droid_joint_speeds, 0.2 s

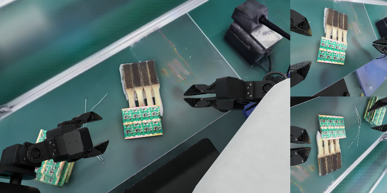R joints 36 -19 5 -149 36 41 56, 295 -142 124, 50 47 -73, 81 -54 21, 6. L joints -12 57 -33 -119 -2 13 -61, 343 114 119, 1 -64 -77, -94 26 -23, 58. Camera 172 82 859, 25 -16 -96, -54 -84 0

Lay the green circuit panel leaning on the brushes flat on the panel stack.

[-0.17, -0.17, 0.64, 0.32, 0.18, 0.02, -0.40, 0.95, -0.59, -0.57, -0.58, 0.80, -0.44, -0.56, -0.36, 0.37]
